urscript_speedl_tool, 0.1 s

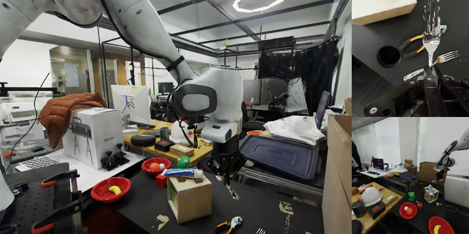R 151 302 490, 6 99 12, 99 -8 9, 7. Camera 519, 0 19 98, 100 2 0

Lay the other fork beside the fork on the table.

speedl(in_tool([-0.082, 0.075, 0.072, 0.03, 0.14, 0.64]), a=5)
rq_move(255)
